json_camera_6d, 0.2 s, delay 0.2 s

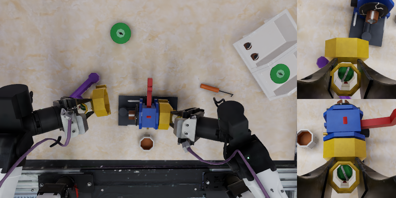R 76 62 660, -88 -12 46, 8 -99 -12, 35. L -171 21 618, 80 -23 55, 17 97 17, 35. Camera 783, 3 11 -99
{"right": {"position": [0.076, 0.062, 0.660], "rotation": [-0.472, 0.066, -0.879, 0.078, -0.990, -0.116], "gripper": 0.035}, "left": {"position": [-0.171, 0.021, 0.618], "rotation": [0.572, 0.046, -0.819, 0.165, 0.971, 0.170], "gripper": 0.035}}

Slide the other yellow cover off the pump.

{"right": {"position": [0.076, 0.062, 0.660], "rotation": [-0.469, 0.068, -0.881, 0.076, -0.990, -0.117], "gripper": 0.000}, "left": {"position": [-0.212, -0.011, 0.600], "rotation": [0.540, -0.095, -0.836, 0.343, 0.932, 0.116], "gripper": 0.000}}
